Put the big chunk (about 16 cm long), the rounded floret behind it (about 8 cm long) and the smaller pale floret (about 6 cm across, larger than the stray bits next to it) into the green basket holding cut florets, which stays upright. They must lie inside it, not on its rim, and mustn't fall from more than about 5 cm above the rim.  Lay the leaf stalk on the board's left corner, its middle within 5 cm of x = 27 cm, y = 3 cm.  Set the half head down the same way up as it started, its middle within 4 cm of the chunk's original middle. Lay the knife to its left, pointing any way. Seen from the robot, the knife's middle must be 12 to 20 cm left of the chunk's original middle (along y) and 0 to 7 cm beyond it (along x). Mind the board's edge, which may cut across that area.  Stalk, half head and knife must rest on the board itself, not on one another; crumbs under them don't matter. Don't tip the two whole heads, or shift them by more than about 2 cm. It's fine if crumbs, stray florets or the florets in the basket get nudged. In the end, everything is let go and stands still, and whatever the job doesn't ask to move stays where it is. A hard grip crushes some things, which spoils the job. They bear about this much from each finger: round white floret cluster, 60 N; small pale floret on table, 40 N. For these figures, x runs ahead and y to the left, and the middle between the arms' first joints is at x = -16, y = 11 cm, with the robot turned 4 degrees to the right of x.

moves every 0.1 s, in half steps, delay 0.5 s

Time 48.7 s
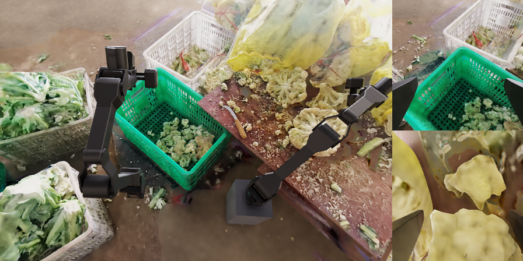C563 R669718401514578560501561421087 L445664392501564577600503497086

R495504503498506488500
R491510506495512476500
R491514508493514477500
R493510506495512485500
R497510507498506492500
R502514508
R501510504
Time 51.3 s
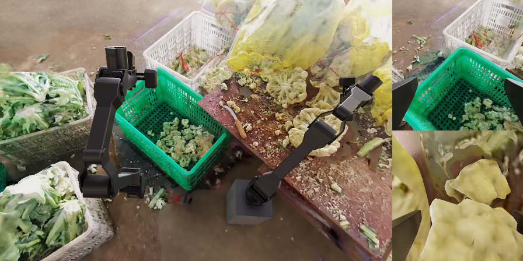C563 R668720404532576556504558419086 L445664392501564577600503497086

R498504500
R500504500
R498506500
R498506500
R498506500
R498504500
R498506500
R500504500
R500506498498500500460
R500506500498500500460
R500504500498500500460
R498504500500500500460
R498506498500500500460
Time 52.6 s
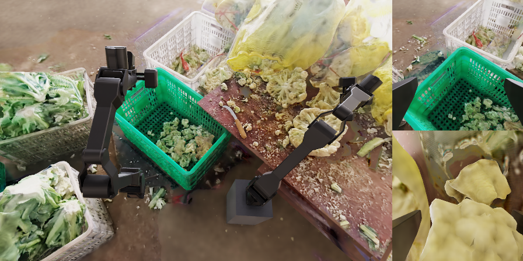C563 R668720404532576556504558419086 L445664392501564577600503497086

R500508498
R500506498
R500506498
R500506498
R498508498
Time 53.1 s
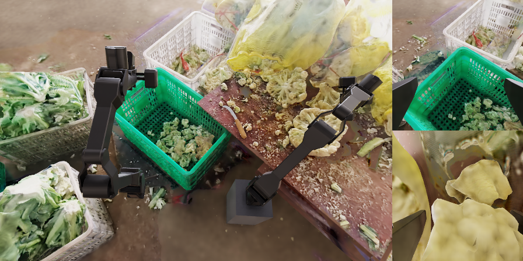C563 R668720404533576556505558419077 L445664392501564577600503497086

R500508498
R498506498
R500506498
R500506498
R498506500
R500508498
R498506498
R500498500500500502490
R502490500505498503490
R505476503509498502490
R507466503513498503490
R507460505513496502490
R511454504515496501460
R509466502510498498460
R506480501504500497460
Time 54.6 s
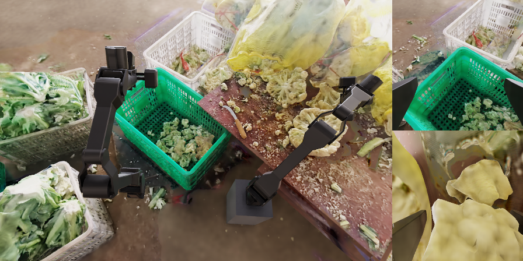C563 R668719404530575559504560420075 L445664392501564577600503497086

R506486499502502498460
R504486499
R504486497
R506486499
R502490500
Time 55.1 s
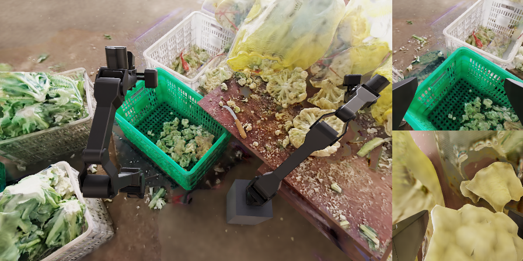C563 R669715405527572564504565424072 L445664392501564577600503497086

R504494499
hold
hold
hold
hold
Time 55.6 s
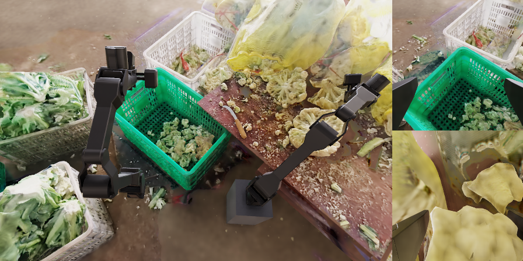C563 R669714405528571564505566425071 L445664392501564577600503497086

hold
hold
hold
hold
R498498500500500500460
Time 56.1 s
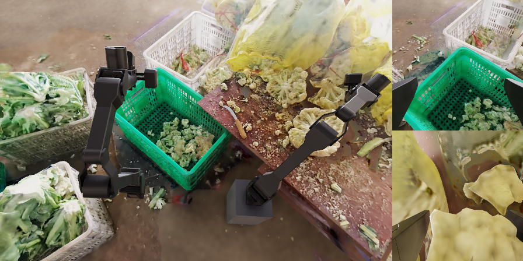C563 R669714405528571564505566425069 L445664392501564577600503497086

R498498500500500500460
R500502500500500500460
R500498500500500500460
R500500500500500500460
R500500500500500500460
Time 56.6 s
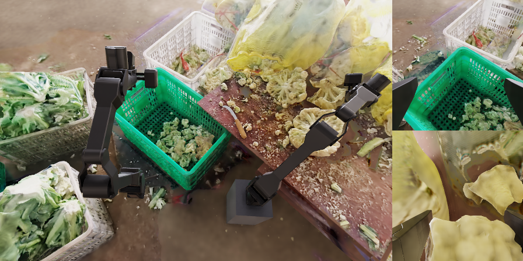C563 R669714405528571564505566425062 L445664392501564577600503497086

hold
hold
R502502500498500502490
R504506497497502505490
R504508497497504507490
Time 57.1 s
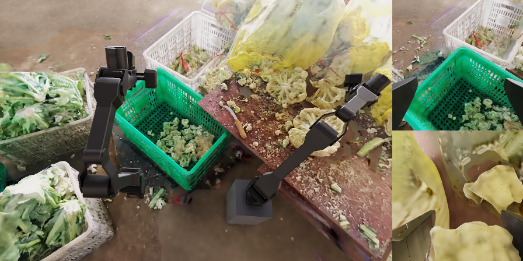C563 R669713405528571564504566425059 L445664392501564577600503497086

R504512497496506509490
R505514495496506511490
R505512497496506511490
R505514495496506511490
R505512495496506509490
R508510490497508507490
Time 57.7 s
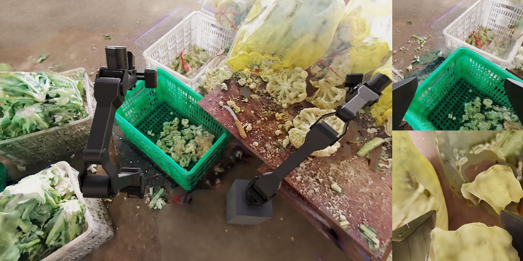C563 R670714405527573562500565424057 L445664392501564577600503497086

R512508487497510505490
R515506485496512503490
R517506482496512503490
R519506482498512502460
R519504482498512502460
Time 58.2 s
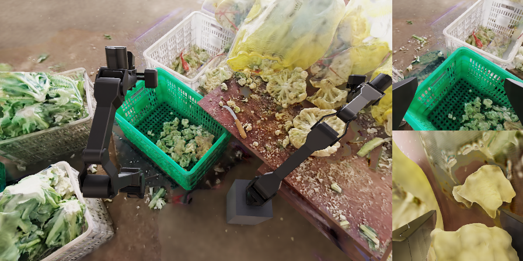C563 R671716404525577559491562422057 L445664392501564577600503497086

R517504482498510502460
R510506490498508502466
R509506492498506502487
R507504493
R500500500
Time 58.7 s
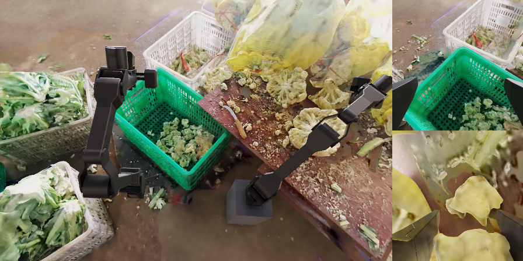C563 R676716399530578555482561423035 L445664392501564577600503497086

R500500500
hold
R500504498
R500506500
R498506500
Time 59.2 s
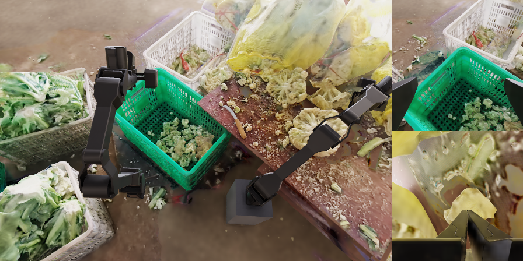C563 R678716398531579553478560424000 L445664392501564577600503497086

hold
hold
hold
hold
R503474495508500490520
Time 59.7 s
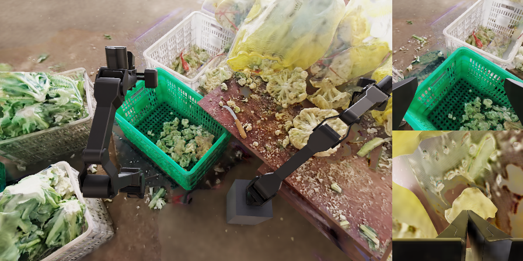C563 R678717398531579553478560423000 L445664392501564577600503497086

R506448491513502483520
R503438487506496480517
R496440489498490480500
R489458486483478475540
R483472487473470469540
R479478488467466466540
R477478488464464464531
